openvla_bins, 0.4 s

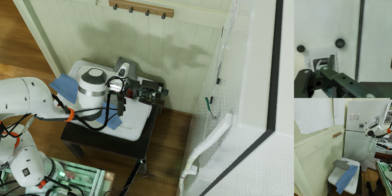R 75 1 1117, 97 26 -2, -10 43 90, 87. Camera 1757, -1 -44 -90

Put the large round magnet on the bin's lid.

171 134 115 127 135 125 255
